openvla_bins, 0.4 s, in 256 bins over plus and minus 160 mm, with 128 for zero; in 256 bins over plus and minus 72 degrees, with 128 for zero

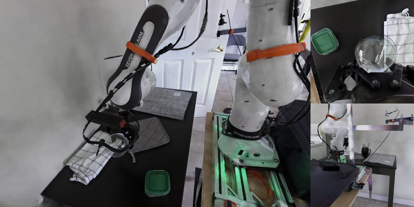R -134 169 613, 0 92 38, -90 -17 40, 84. Camera 572, -3 -83 -56

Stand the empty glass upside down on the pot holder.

137 112 152 107 128 140 128
